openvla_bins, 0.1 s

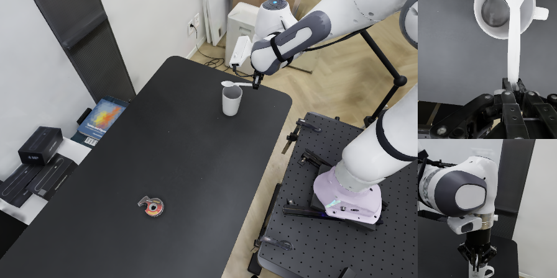R 187 -212 1002, 2 48 88, 29 -84 45, 9. Camera 944, 0 -51 -86

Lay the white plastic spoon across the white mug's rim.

126 133 134 131 120 139 0
